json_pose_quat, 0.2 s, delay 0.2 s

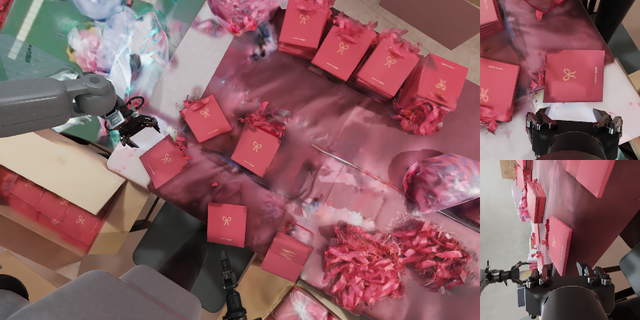R 131 -99 21, 66 67 -33, -22 -24 -94, 51. L 332 338 46, -12 -28 -95, -92 39 0, 89. Camera 367 -16 951, 8 5 -100, 53 -85 0
{"right": {"position": [0.131, -0.099, 0.021], "rotation": [0.536, -0.756, 0.305, -0.221], "gripper": 0.051}, "left": {"position": [0.332, 0.338, 0.046], "rotation": [0.126, 0.546, -0.824, 0.084], "gripper": 0.089}}

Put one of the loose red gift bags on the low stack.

{"right": {"position": [0.152, -0.077, 0.010], "gripper": 0.050}, "left": {"rotation": [0.126, 0.547, -0.823, 0.085]}}
